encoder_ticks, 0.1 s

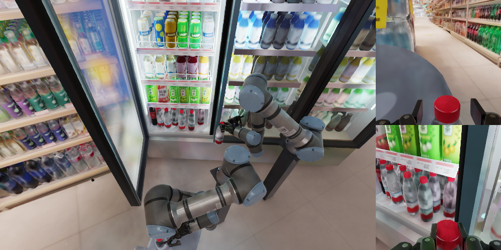R joints 133 -34 140 -255 -124 18, 370 70 202, 90 7 -43, 7 -100 -1, 27. L joints 171 14 119 -298 -89 -1, -69 698 10, 13 96 -25, 99 -14 0, 61. Camera -378 680 1166, 63 -29 -72, -42 -91 0
3557,1661,3636,-849,635,2258,27,3996,2207,3397,-1344,1037,2042,61

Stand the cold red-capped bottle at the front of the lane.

3557,1661,3636,-849,635,2258,10,3998,2212,3374,-1342,1035,2044,21
